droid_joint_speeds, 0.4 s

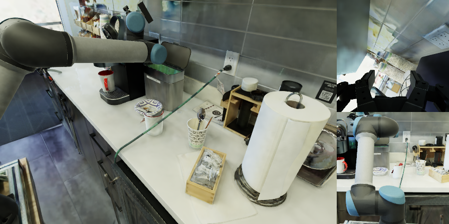R joints -178 -47 59 -183 -31 52, 801 369 428, 48 87 -8, 41 -30 -86, 59. Camera 225 -577 555, 55 63 -55, 75 -66 1

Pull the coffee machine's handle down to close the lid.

[0.00, -0.01, 0.01, 0.01, -0.01, -0.02, 0.30]
